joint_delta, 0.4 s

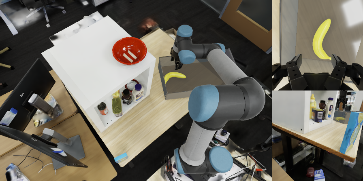R joints -219 -71 97 -116 -90 76, 546 -268 155, 0 -1 -100, -91 42 0, 64. Camera 191 358 1106, 34 -29 -89, -64 -76 0

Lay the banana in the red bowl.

R498540540425501493501
